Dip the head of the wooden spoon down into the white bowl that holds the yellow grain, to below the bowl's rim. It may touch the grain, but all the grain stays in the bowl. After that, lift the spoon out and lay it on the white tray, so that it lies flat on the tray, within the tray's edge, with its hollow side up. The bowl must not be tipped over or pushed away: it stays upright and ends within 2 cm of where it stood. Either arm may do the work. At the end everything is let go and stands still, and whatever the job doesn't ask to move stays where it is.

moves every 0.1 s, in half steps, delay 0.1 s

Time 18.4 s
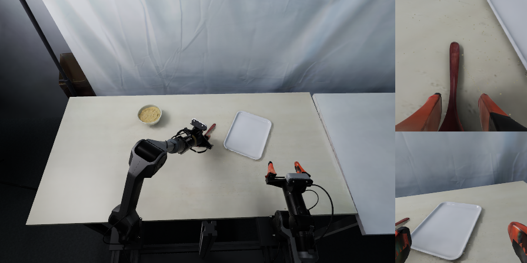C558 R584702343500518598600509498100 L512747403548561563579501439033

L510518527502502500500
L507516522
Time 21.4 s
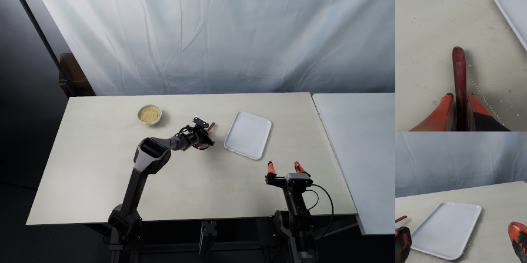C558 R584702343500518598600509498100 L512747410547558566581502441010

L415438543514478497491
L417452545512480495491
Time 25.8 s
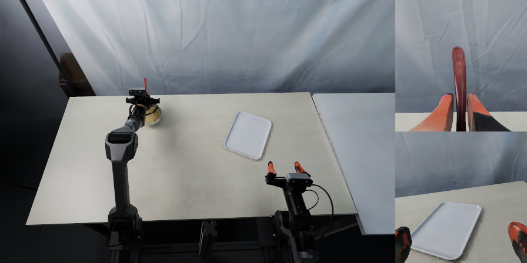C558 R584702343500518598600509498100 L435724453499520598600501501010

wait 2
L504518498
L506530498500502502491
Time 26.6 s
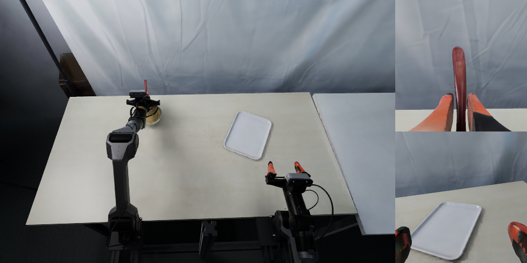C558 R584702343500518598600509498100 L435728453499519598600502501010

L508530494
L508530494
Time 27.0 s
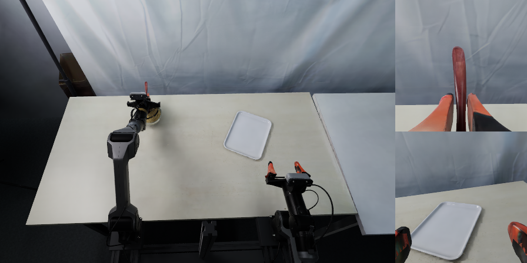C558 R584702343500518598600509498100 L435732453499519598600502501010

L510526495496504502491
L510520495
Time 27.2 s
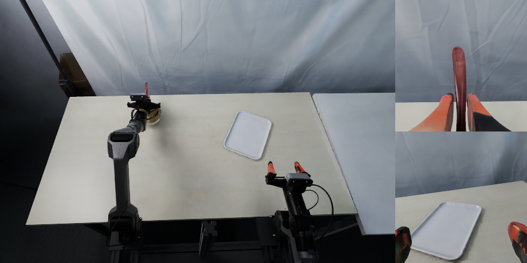C558 R584702343500518598600509498100 L435733453499519598600502500010

L510516495
L510512495
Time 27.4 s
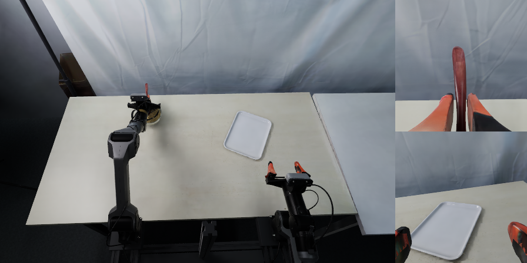C558 R584702343500518598600509498100 L435734453499520598600502500010

L510510495
L510510495
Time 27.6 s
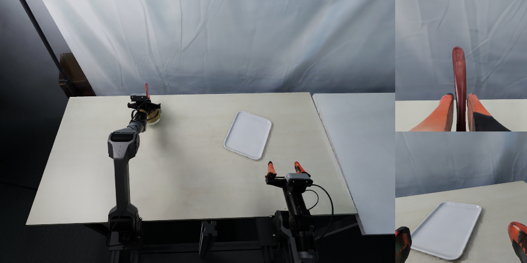C558 R584702343500518598600509498100 L435734453499519598600502500010

L510512495
L506508496
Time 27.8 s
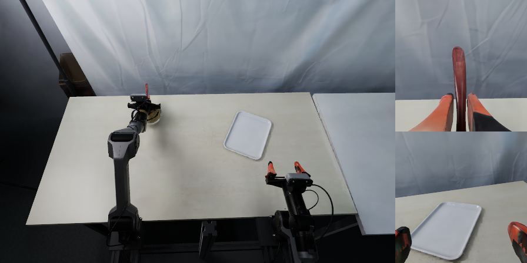C558 R584702343500518598600509498100 L435734453500520598600502500010

L504506498
hold
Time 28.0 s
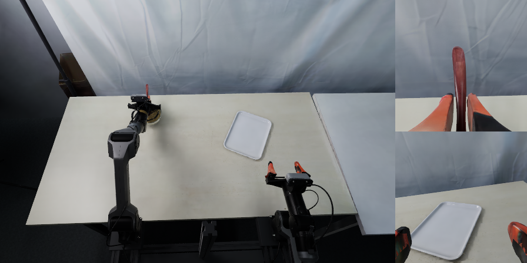C558 R584702343500518598600509498100 L436735453500520598600503499010

hold
hold
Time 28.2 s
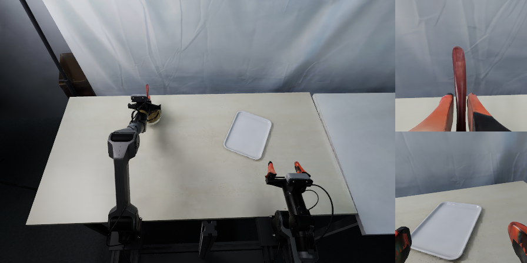C558 R584702343500518598600509498100 L436735452500521598600503499010

hold
L502472498
L504444498500502500491
L518418493498504502491
L531398490498506502491
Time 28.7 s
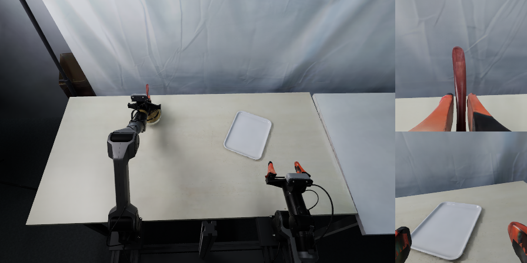C558 R584702343500518598600509498100 L436732452501522598600503498010

L551410483496510502491
L567430478494512502491
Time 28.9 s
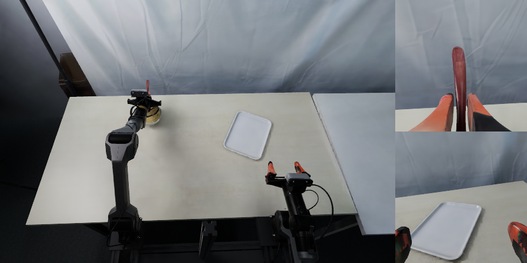C558 R584702343500518598600509498100 L438724452502522598600504497010

L559456480492510502491
L565476478492512502491
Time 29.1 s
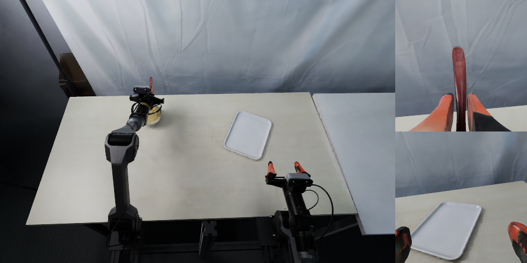C558 R584702343500518598600509498100 L444719450506523597600505493010

L572488474492512502491
L574494472492512502491
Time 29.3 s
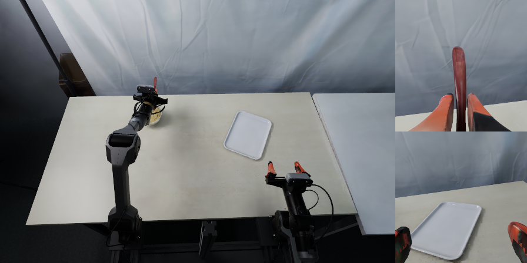C558 R584702343500518598600509498100 L450718448510526596599505488010

L582498473492514502491
L582500473492514502491
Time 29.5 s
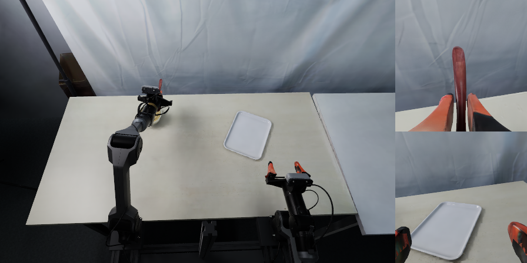C558 R584702343500518598600509498100 L456718446513528595599505485010

L582502473492514502491
L555496479494510500491
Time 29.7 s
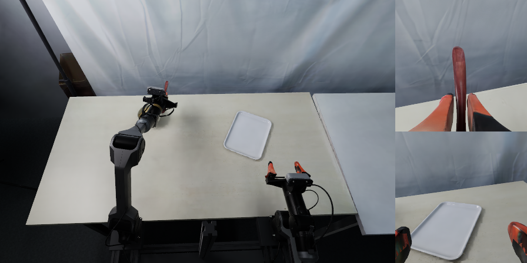C558 R584702343500518598600509498100 L463719444517530594598506480010

L557498479494510500491
L565498478494512500491
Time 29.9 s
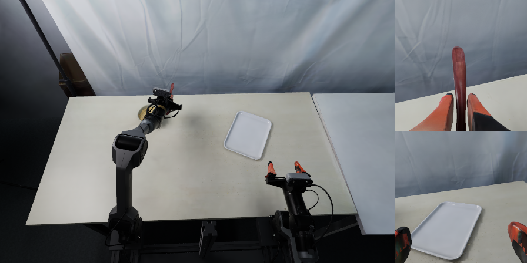C558 R584702343500518598600509498100 L469721442521533592597506476010

L576502475494514502491
L559498480496510502491
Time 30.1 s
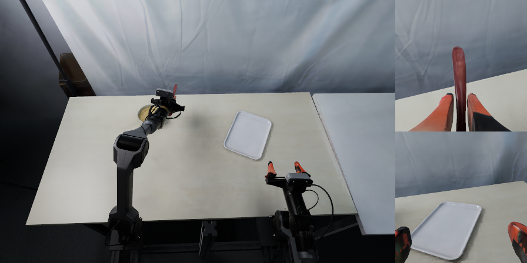C558 R584702343500518598600509498100 L473721441523534591596505474010

L561498478496510502491
L566500476494512500491
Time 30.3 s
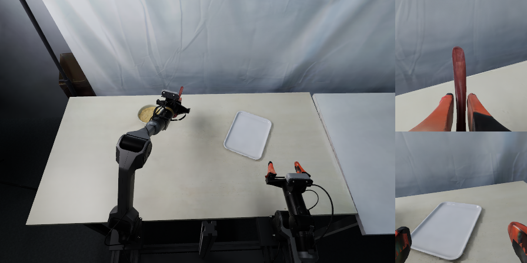C558 R584702343500518598600509498100 L479722439527535590595506469010

L574502474492512500491
L555498481494508500491
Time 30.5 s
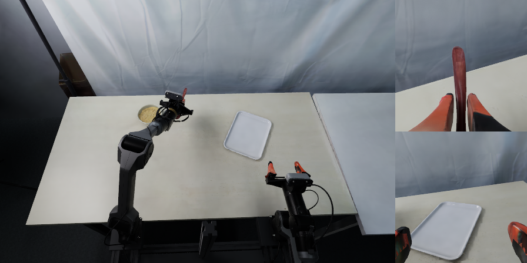C558 R584702343500518598600509498100 L484723437529537588594506466010

L561496480494510500491
L567496480494512500491
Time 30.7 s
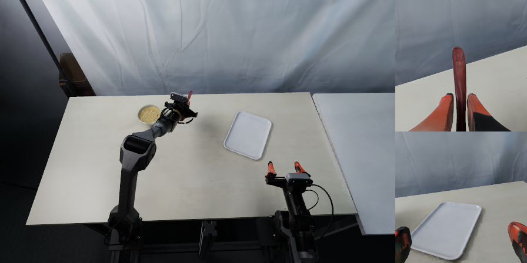C558 R584702343500518598600509498100 L490724435532539586593505463010

L577500479494512500491
L559500486496510500491
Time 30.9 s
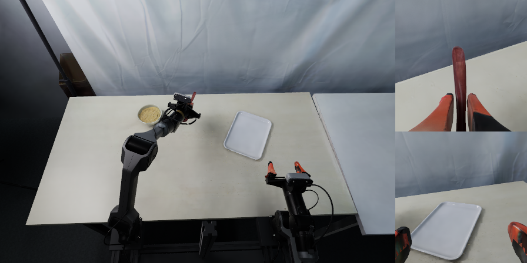C558 R584702343500518598600509498100 L495724433535540585591505460010

L561504484494510502491
L565510480492510502491
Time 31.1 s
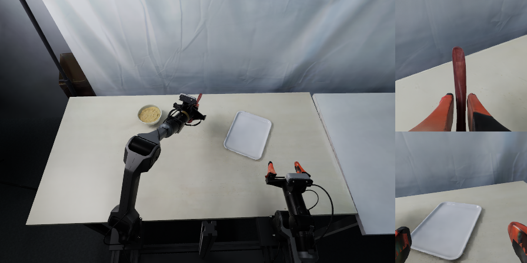C558 R584702343500518598600509498100 L502725431539542582589504456010

L575512479492510502491
L559506484494508502491
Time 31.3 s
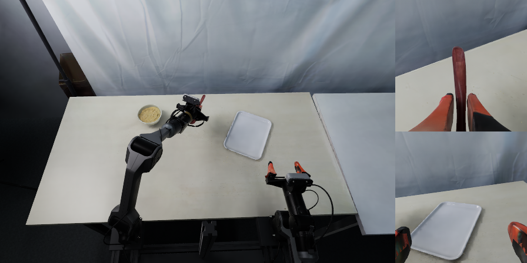C558 R584702343500518598600509498100 L505726430540543581589504454010

L561508482494510502491
L567508480492510502491
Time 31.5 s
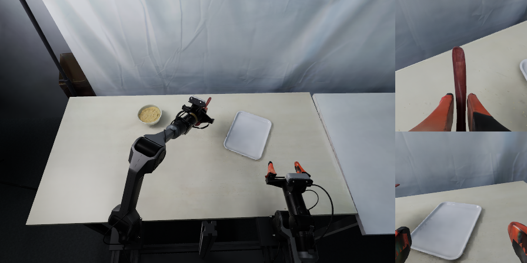C558 R584702343500518598600509498100 L511727428543545579587504450010

L575512479492510502491
L557508483494508502491
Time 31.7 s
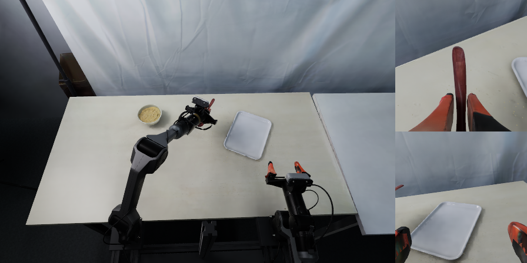C558 R584702343500518598600509498100 L516728426545546577585504448010

L559512482494508502491
L565514480492508502491
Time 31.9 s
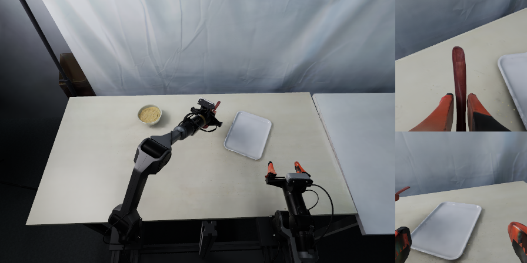C558 R584702343500518598600509498100 L522729424547548574584503445010

L573518478492510504491
L555514483494508502491
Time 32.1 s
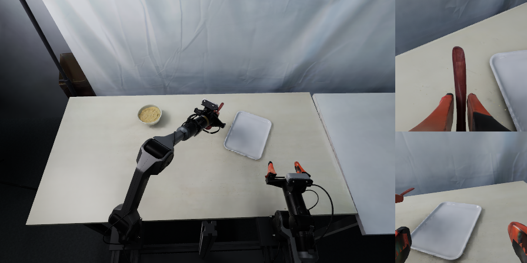C558 R584702343500518598600509498100 L527731423548549573582503444010

L557516483494508504491
L563520482492508504491
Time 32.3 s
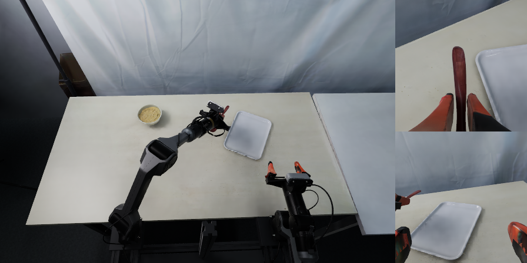C558 R584702343500518598600509498100 L533733421550551570581503441010

L571524482492510504491
L555516483492508502491
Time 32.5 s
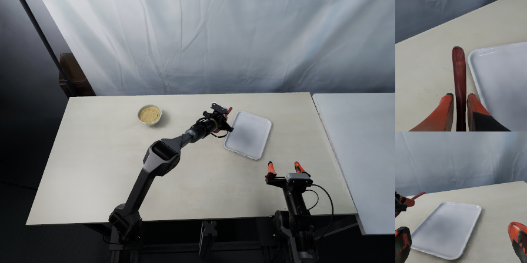C558 R584702343500518598600509498100 L537735420550552569580503440010

L557518481492510502491
L563520480492510502491
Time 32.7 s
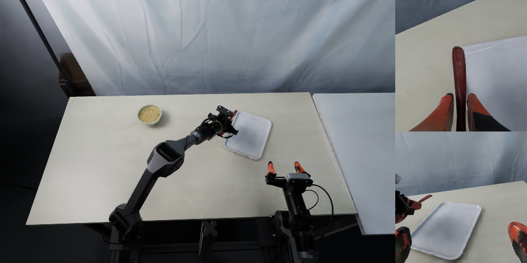C558 R584702343500518598600509498100 L543737417552554567578503437010

L573524478492510502491
L553520483494506502491
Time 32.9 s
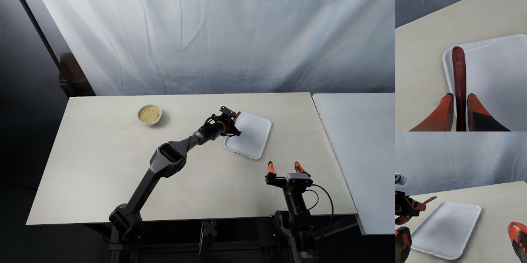C558 R584702343500518598600509498100 L549739417554555564576502435010

L557522477494506502491
L559522480496506504491
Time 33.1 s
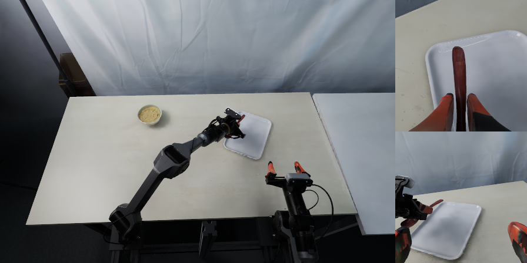C558 R584702343500518598600509498100 L553741415554556562575501433010

L559520482496506504491
L543514487496504504491
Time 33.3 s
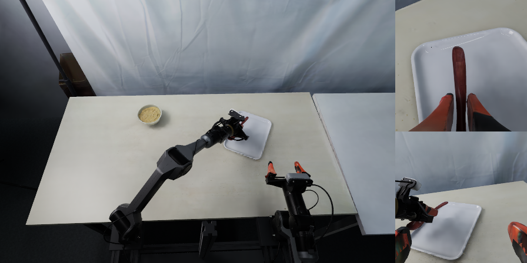C558 R584702343500518598600509498100 L557744413555557561573501432010

L535514486
L531514490498502500491
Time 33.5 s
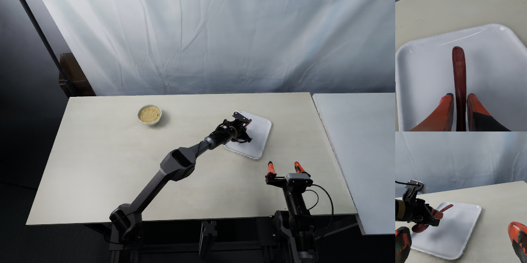C558 R584702343500518598600509498100 L561746412555559559572502431010

L526512494
L522512493498502502491
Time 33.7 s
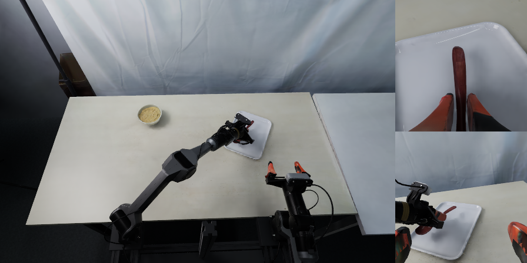C558 R584702343500518598600509498100 L564748411556559559572502430010

L518508495
L512506497
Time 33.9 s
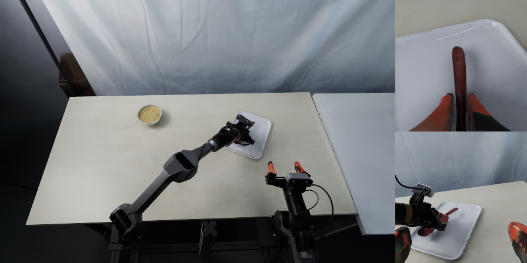C558 R584702343500518598600509498100 L565749411556559558571502430010

L508506496
L506508498
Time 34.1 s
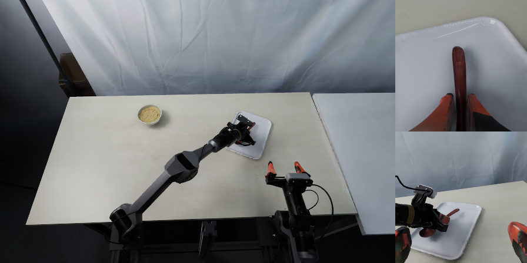C558 R584702343500518598600509498100 L566751410556560558571502430010

L506510498
L506504500
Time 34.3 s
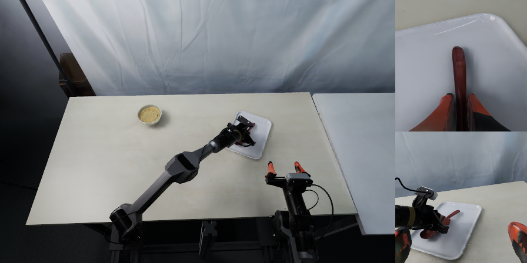C558 R584702343500518598600509498100 L566752410555560558571502430010

L506498500
L504494500
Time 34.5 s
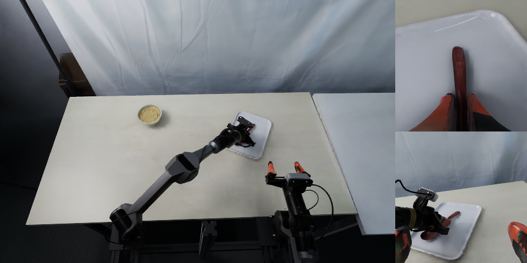C558 R584702343500518598600509498100 L566753410555560558571502430010

L504494498
L504494498
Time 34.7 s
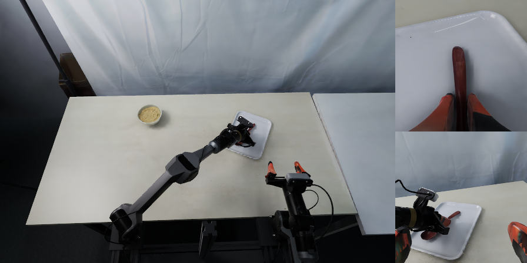C558 R584702343500518598600509498100 L566753410555560558571502430010

L504494498
L504494498
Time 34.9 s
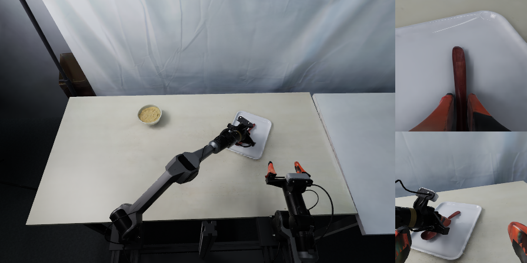C558 R584702343500518598600509498100 L566753410555560558571502430010

L502496500
hold
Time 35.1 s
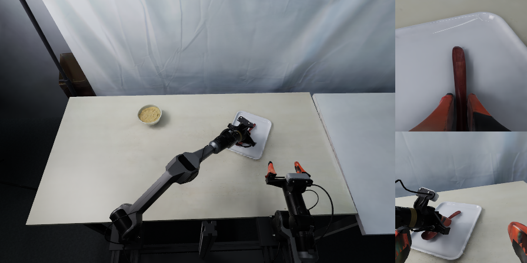C558 R584702343500518598600509498100 L567752410556559558571502430010

hold
hold
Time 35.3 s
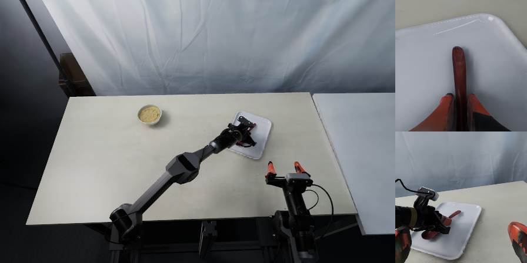C558 R584702343500518598600509498100 L567752410556559558571502430010

hold
hold
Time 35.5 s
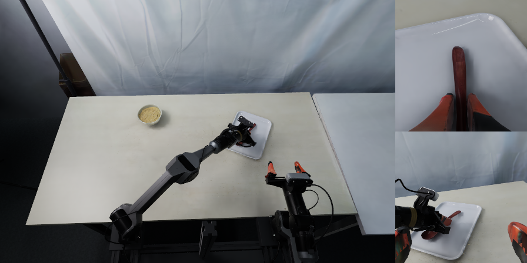C558 R584702343500518598600509498100 L567752410556560558571502430010

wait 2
L500498500500502500521
L500500500500502500521
